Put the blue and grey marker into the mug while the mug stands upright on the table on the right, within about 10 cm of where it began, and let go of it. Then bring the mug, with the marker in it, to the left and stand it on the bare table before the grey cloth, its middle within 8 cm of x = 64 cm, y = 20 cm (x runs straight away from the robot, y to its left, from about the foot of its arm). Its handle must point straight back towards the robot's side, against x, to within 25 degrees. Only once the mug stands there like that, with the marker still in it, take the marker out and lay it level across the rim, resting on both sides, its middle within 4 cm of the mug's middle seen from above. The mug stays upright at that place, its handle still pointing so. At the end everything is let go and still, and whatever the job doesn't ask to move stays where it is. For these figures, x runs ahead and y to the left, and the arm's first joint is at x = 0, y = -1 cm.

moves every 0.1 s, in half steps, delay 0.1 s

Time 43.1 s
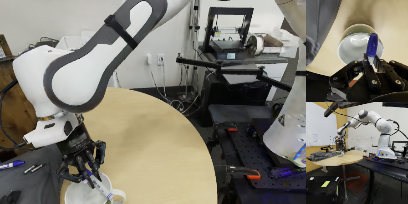C535 R460617322527594477566500576018e544498369

R498504502
R500502504
R502502504
R503500506
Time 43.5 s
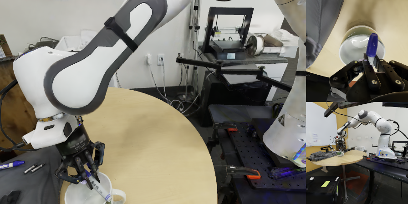C535 R459618322526594477565500576018e544498368

R504500504
R504500502
R504498502
hold
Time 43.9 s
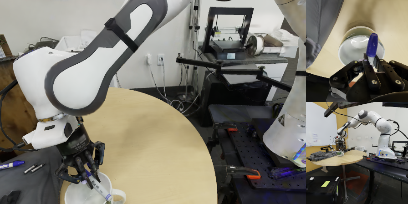C535 R460618323526594478565500576018e544498368

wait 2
R502496500500502500519
R502496500500502500519
R502496502500502500519
R502496502500502500511
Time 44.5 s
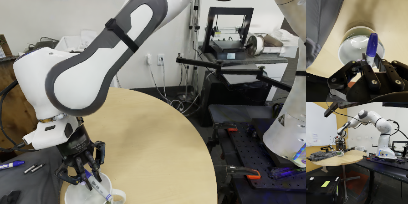C535 R460618323525594478565500576035e544498368

hold
hold
hold
hold
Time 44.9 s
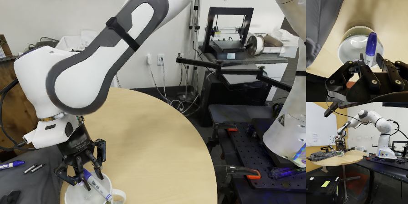C535 R460617323525594478565500576037e544497369

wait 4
R500482496
R500462496
R500426496
R504396496
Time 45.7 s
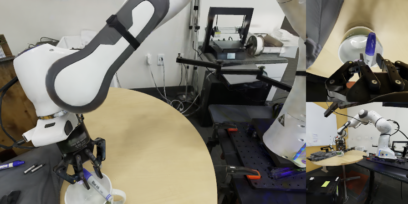C535 R459615323524595478566501575037e545495369

R510372497
R514362499499498494500
R514398501499498494500
R514438499499498494500
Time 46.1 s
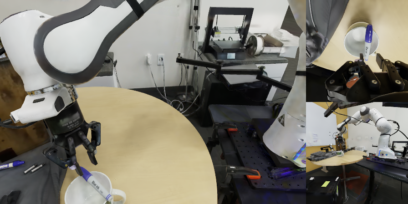C535 R458597323522595479566501575037e550489368

R512476497497500492500
R512496497497500492500
R512502497497500492500
R510502495497500492500
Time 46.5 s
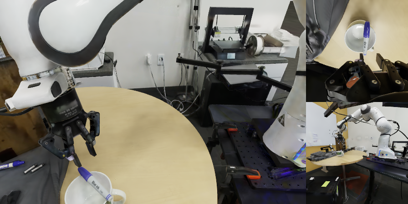C535 R459594323523595479566501575037e552487368

R506500495497500494500
R500500496
R496500496
R494500497
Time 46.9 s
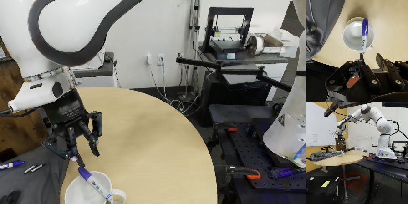C535 R461594323525594479566499575037e552487368

R492498497
R494500499
R496500498
hold
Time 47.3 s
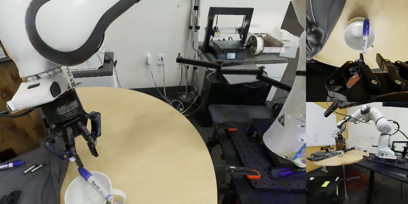C535 R460594323525594478566500575037e551488368

hold
hold
hold
hold
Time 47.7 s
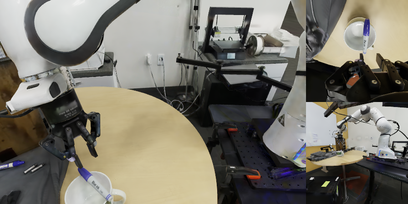C535 R460594323525594478566500575037e551488368

hold
hold
hold
hold
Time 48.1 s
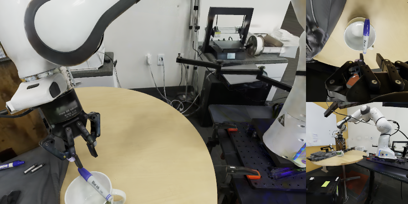C535 R460594323525594478566500575037e551488368

hold
hold
hold
hold
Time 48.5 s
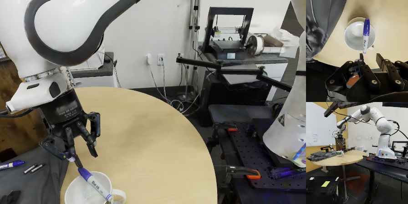C535 R460594323525594478566500575037e551488368

done
